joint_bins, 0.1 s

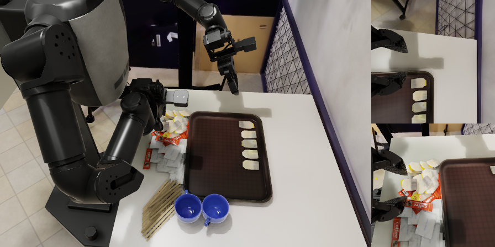R joints -29 -38 78 -133 -115 4 -76, 189 41 91, 10 34 -94, -1 -94 -34, 52. L joints -50 57 -64 -108 120 33 65, 474 224 123, 42 2 -91, 3 -100 0, 47. Camera 360 -681 886, -7 67 -74, 99 11 0

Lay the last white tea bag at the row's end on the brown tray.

128 128 128 128 128 128 128 145 128 128 128 128 128 128 128 130
